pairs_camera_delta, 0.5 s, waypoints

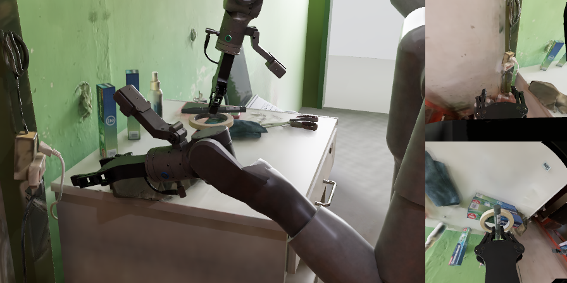R 1 -77 1331, -26 91 33, 11 37 -92, 14. L -211 52 998, -85 11 52, 46 -34 82, 72. Camera 572, 0 -93 -38

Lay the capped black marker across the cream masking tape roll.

R: position x=-1 y=+7 z=+4 rotation rx=+0.1 ry=+0.0 rz=+0.1 grip=-14 | L: grip=+1
